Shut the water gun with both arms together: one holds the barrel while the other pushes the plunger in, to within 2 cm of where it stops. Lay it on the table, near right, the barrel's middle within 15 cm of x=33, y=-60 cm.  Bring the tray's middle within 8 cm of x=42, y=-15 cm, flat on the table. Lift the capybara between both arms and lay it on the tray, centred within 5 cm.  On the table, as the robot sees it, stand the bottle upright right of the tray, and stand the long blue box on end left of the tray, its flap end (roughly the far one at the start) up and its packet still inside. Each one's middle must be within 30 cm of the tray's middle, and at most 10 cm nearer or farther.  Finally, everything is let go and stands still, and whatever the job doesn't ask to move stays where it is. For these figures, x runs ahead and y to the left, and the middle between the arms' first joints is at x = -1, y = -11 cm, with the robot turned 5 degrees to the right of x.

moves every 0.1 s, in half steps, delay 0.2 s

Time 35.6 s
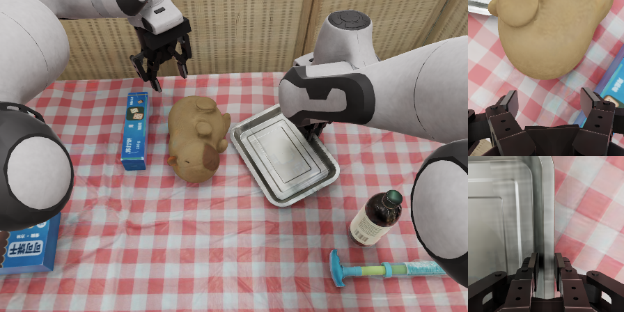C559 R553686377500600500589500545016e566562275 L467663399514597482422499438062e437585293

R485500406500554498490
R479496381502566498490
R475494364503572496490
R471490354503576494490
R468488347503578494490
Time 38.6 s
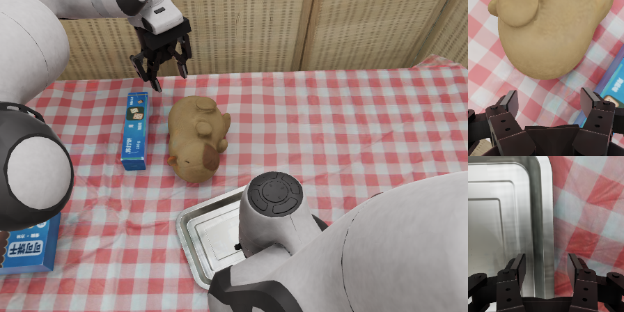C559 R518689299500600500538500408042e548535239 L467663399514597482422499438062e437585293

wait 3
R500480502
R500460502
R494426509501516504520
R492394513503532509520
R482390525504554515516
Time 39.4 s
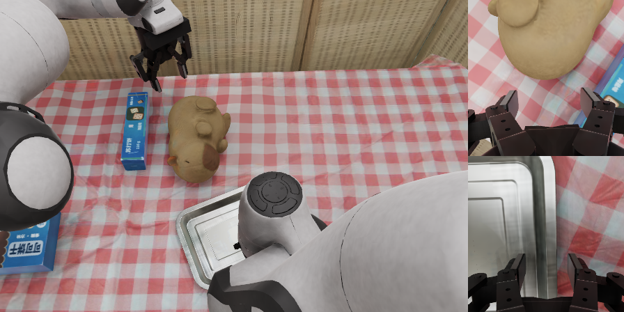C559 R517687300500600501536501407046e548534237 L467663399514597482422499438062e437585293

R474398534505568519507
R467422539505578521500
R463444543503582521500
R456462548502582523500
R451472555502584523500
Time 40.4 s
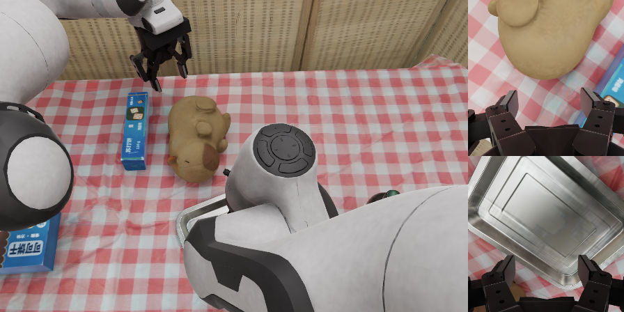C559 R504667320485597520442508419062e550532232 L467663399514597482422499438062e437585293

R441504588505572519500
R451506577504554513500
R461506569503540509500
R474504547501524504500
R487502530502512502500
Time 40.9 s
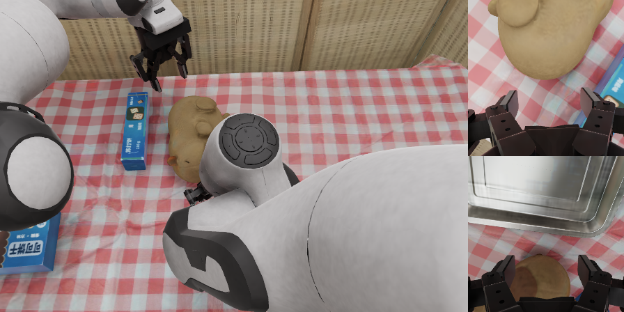C559 R494667333484594529413501450062e544535239 L467663399514597482422499438062e437585293

R495500517
R500498510
R501496508
R501494506
R499496506
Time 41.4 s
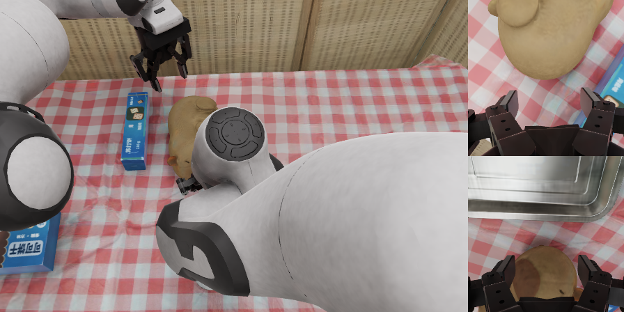C559 R493667337485594531411500455062e541537242 L467663399514597482422499438062e437585293

hold
hold
hold
hold
R500510502 L500510500
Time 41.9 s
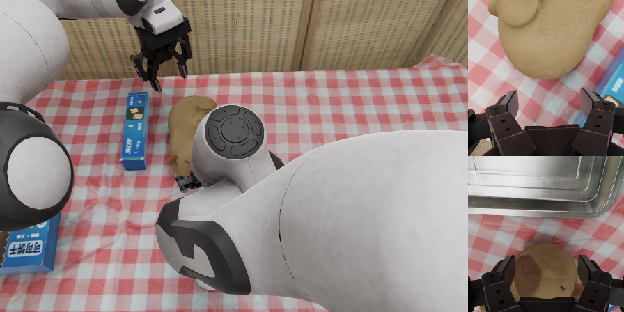C559 R492667337485594531411500455062e540538242 L467663399514597482422499438062e437585293

R499520506 L500520498
R496538514 L501540496498498498500
R493554519 L500558498
R490572527 L502578500
R485584532 L503594505501494496500
R484588536 L505600505501494496500
R482586538499498504500 L505600507503494496500
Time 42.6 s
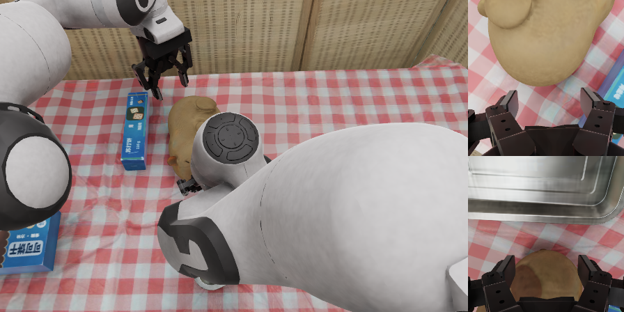C559 R492676339486594531411501455062e537542248 L468671396514597479422498438062e436586294

R482572536 L507586507503494496500
R484558534 L505570507503496496500
R485536532 L508550503501496496500
R483520532 L512536502499496494500
R481506529 L514522500499496492500
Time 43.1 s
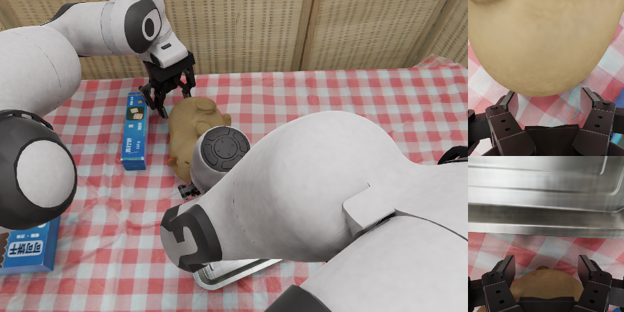C559 R490689344486594530411501455062e533551258 L469685394516596477423498437062e435591295

R481500529 L519516497497496491500
R484498526 L523512496498496489500
R486498524 L526512492496496489500
R488498522 L524512492496496489500
R489496520 L520512491495496491500
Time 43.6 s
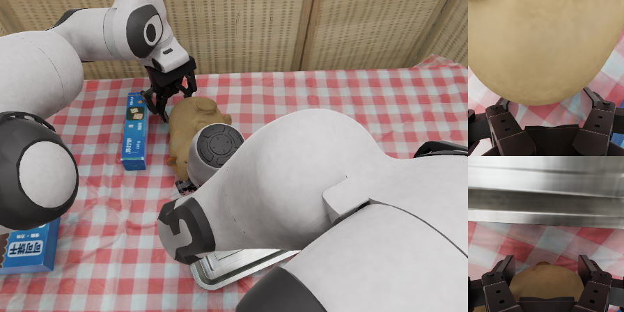C559 R488691348486594530411501454062e531554260 L470686393517596476423498437062e435592295

R491494519 L517514493495498491500
R491494517 L517514493495498491500
R492478515 L517498493497498491500
R494462513 L515482494497498491500
R494440511 L513460496497498493500
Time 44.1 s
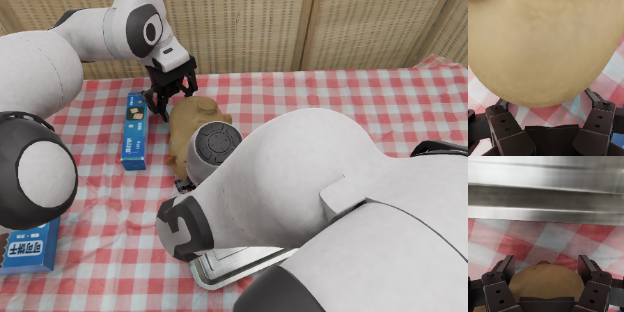C559 R488691348486594530411501455062e531554260 L470685393518595476423498436062e435591295

R496418510 L509440495497500495500
R499410506 L507434495
R502410502 L507436493
R504430499 L508456489494500497500
R507450497 L510478485492500497500
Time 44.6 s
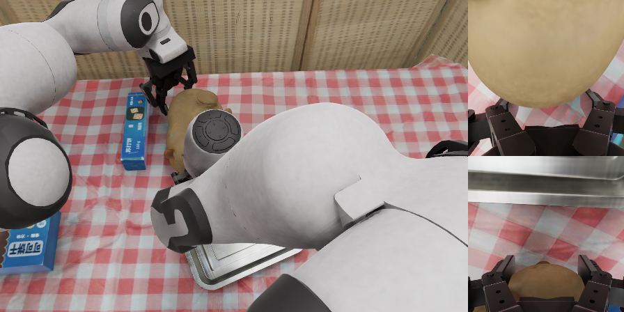C559 R486684350485594529411500455062e532551258 L470677395519596478424500435062e435589294

R507466495 L511492483492500497500
R507474495 L510500485493500495500
R507476497 L510500485495500495500
R507476497 L510500487495500495500
R504476499 L508500489494500497500
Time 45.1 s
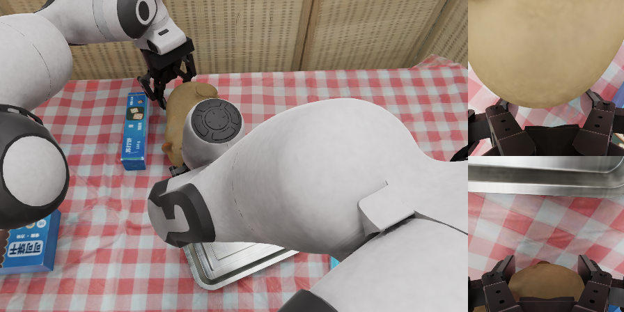C559 R487680349485594529411500455062e534549256 L470674394520595477424500435062e435587294

R502478498 L506500489
R500484502 L503500492
R499490504 L505500495
R499494506 L505500497
R499498506 L505500497
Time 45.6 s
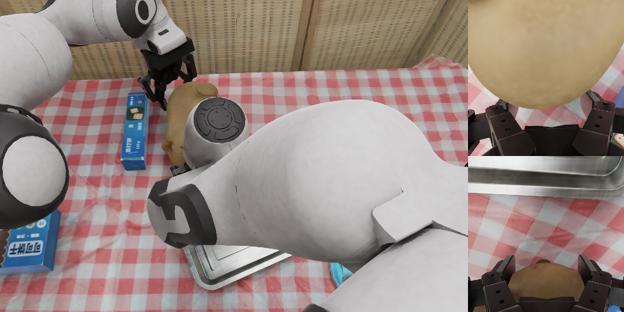C559 R487678349484594530411500454062e535547254 L471674393521595476424500435062e435587294

R499498506 L503500496
R499498506 L505500497
R499498506 L505500497
R499498506 L503500496
R497498506 L505500497
R497498506 L505500497
R497498506 L505500497
R499498506 L505500497
R504498503502496500500 L503500494498498500500
R508498499502492500500 L502500490498496500500
R520498491502484500500 L500500476498486500500
R529498484502478500500 L498500463500478500500
R542498476502468502500 L495498444502466500500
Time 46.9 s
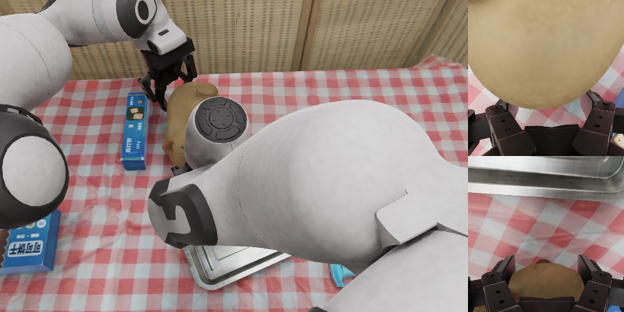C559 R488678348484594529413501451062e537546254 L471675392521594475426499433062e433585293

R551496470502460502500 L491494428504460501500
R563496461502450502500 L487490405504450503500
R570494456504442503500 L484488386503442505500
R572494453504436503500 L485488366503434507500
R575496447502430502500 L486494348503430509500
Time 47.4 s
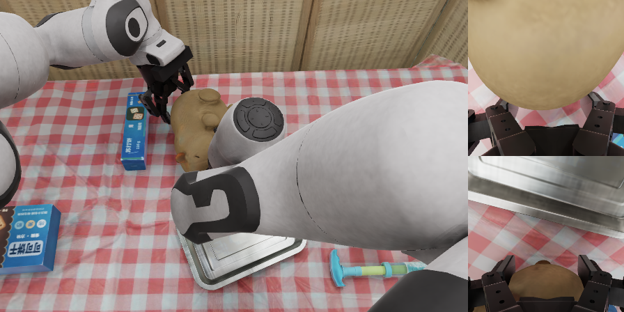C559 R499678343477595523429500430062e549544255 L472675383530593480446500416062e428572286

R574498445500426502500 L489500326503424509500
R570498442498422502500 L492506312502422511500
R559498445498420502500 L495510303502420511500
R551496447500418502500 L498508299502418512500
R536492455499420504500 L504500310504420513500
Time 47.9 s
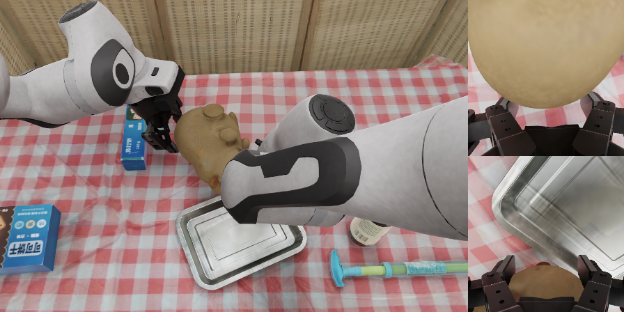C559 R516678336469594511469501405062e566541254 L474674359537593494491497400062e427550269

R524490461501422504500 L510488325508422513500
R513488470502426502500 L517480345510428516500
R506488475500430502500 L518478361510432516500
R497488479500436502500 L521476384510440516500
R493490481500442502500 L523474404512446514500
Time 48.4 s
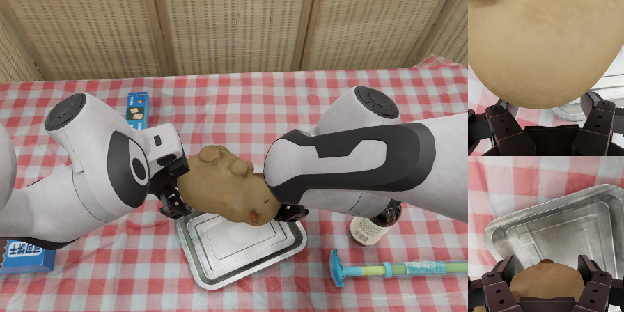C559 R528678328468594495518500402062e575540251 L479677325535594507540492409062e437535249

R489494482498452502500 L523472433514454512500
R489498480498458502500 L524470453515462510500
R489500482495470503500 L519468481515472508500
R488502484495478503500 L514468500515480506500
R488504488495486503500 L509470520515488506500
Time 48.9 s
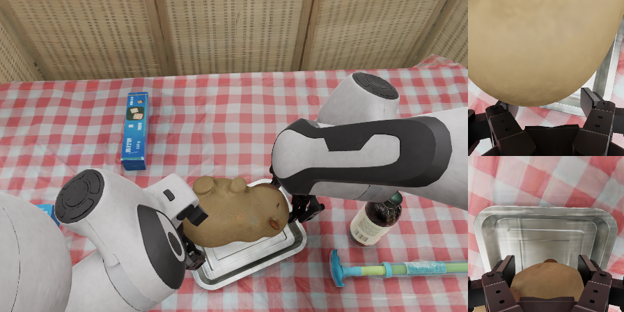C559 R529677326471595487546502411062e576540251 L484678304527595514565493424062e447531235

R487506490496490501500 L505472529515494505500
R487506492496494501500 L503474533515496505500
R489506492496496501500 L503474535515498505500
R489506492496496501500 L504474535515500505500
R491506494 L504474535515500505500
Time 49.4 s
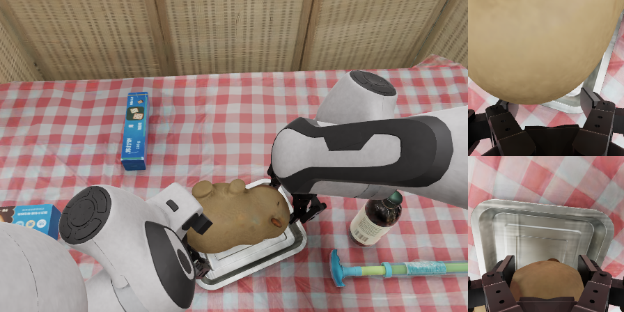C559 R529676325471595485551502414062e577540251 L485677302526595516569494428062e450530231

R491506494 L507476530514500504500
R490504496 L508480524508500501500
R490502496 L510486516
R490500496 L510492512
R490500496 L509498508
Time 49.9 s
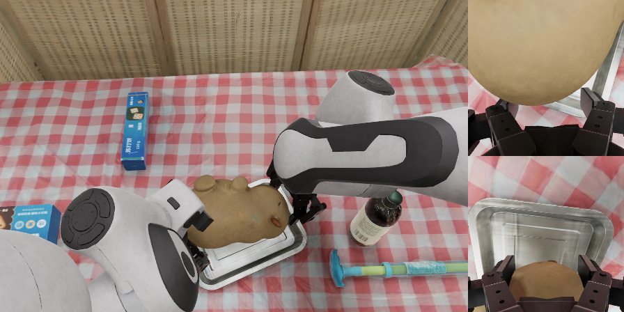C559 R529677325471594483551501414062e578541252 L484674306523595522569500428062e450530230

R493500495 L510500504
R493500495 L510502502
R493500495 L510502500
R495500495 L510502500
R495500495 L510502500
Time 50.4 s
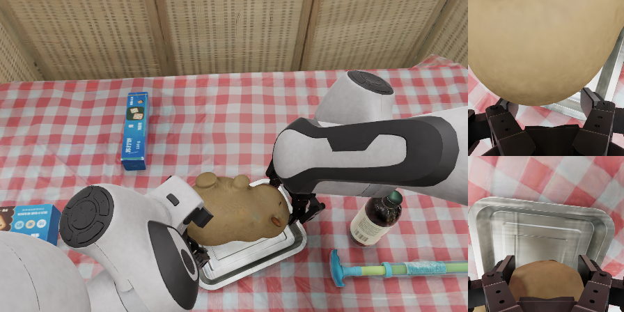C559 R528677325471594483551501414062e579542252 L484673307523595523570501429062e450530230

R494500497 L510502500
R494500497 L511502498
R494500497 L511502498
R494500497 L511502498
R494500497 L511502498
R494500497 L511502498
R494516497 L511518498
R496530497 L509534497
R494550497 L509554497
R494566499 L509570497
R495568505 L511576498496504497500
R495564507 L512574500495504495500e361590700
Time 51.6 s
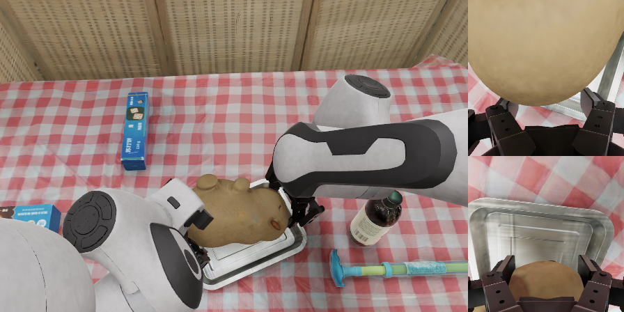C559 R528681324471594482552499414062e580544254 L483677307521595525570503429062e447532238

R498544512 L514556502493504491500
R500526514 L515538505494504489500
R505512519504502501523 L512520500497504491523
R513506520506502499523 L507508493499506494523
R521504524506502499519 L499498484496506497520e489494490
